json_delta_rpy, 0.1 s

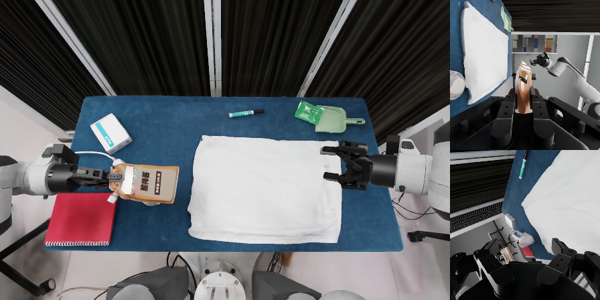R 407 -264 257, 26 82 -51, -47 -36 -81, 85. L 344 281 236, 7 -99 -10, 1 -10 99, 17. Camera 189 -5 858, 38 1 -93, 5 -100 1

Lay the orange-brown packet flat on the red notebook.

{"right": {"position": {"x": -1.9, "y": -7.7, "z": 1.0}, "rotation": {"roll": -1.4, "pitch": 1.1, "yaw": -1.2}}, "left": {"position": {"x": -3.9, "y": 11.8, "z": -0.3}, "rotation": {"roll": 0.2, "pitch": 0.0, "yaw": -0.1}, "grip": 0.00}}
